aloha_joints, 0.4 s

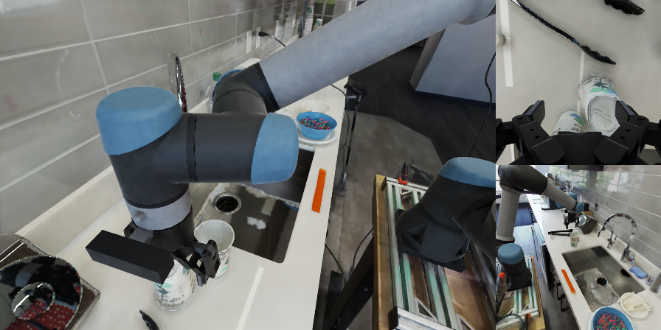R joints -153 -67 97 -120 -90 -69, 479 393 138, 0 0 -100, 99 11 0, 85. Camera 306 551 532, 28 -74 -61, -92 -39 5
[-2.672, -1.166, 1.694, -2.096, -1.575, -1.212, 1.00]

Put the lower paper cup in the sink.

[-2.730, -1.125, 1.631, -2.075, -1.575, -1.297, 1.00]
